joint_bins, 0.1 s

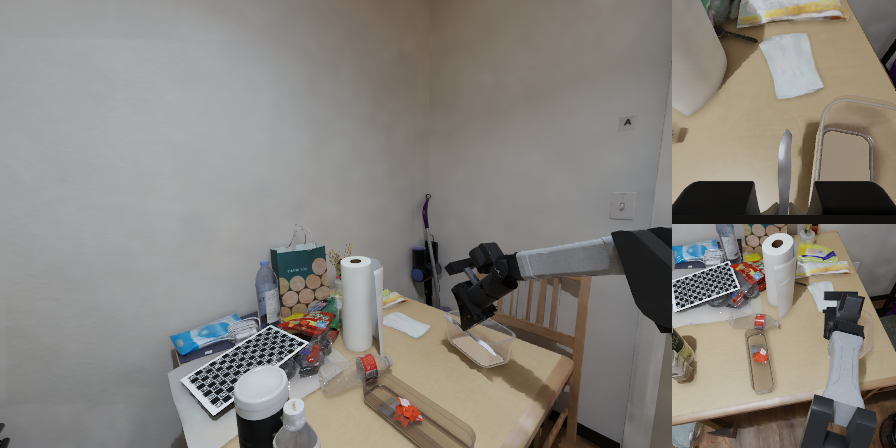R joints -27 123 101 -26 -10 -12, 496 -227 127, 67 -14 -73, -19 -98 1, 8. Camera 164 455 525, 79 -60 -14, -61 -79 -4

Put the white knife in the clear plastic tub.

126 129 129 131 128 129 0
